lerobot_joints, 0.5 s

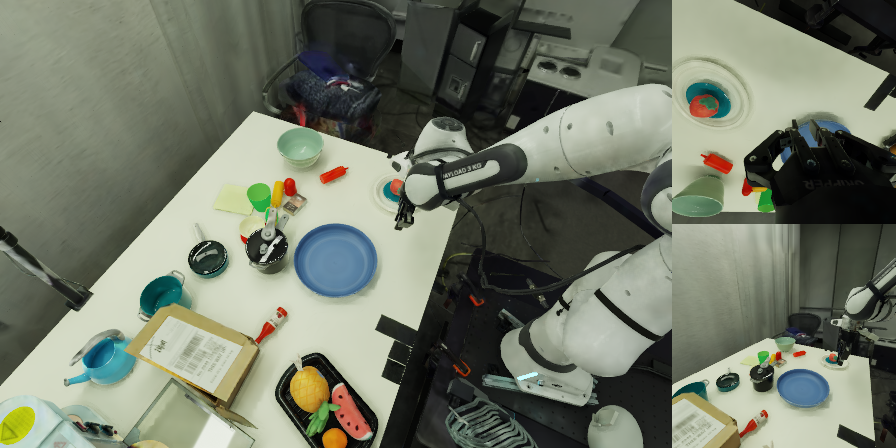R joints -10 -3 -13 -146 16 146 -55, 438 -158 125, 11 13 -99, -34 94 9, 28. Camera 349 433 955, 25 -51 -83, -90 -44 0
{"j1.pos": -9.9, "j2.pos": -3.2, "j3.pos": -13.0, "j4.pos": -145.7, "j5.pos": 16.0, "j6.pos": 145.6, "j7.pos": -55.2, "grip.pos": 32}

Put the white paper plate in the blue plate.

{"j1.pos": -13.9, "j2.pos": 5.1, "j3.pos": -16.6, "j4.pos": -133.9, "j5.pos": 17.8, "j6.pos": 137.0, "j7.pos": -55.7, "grip.pos": 31}
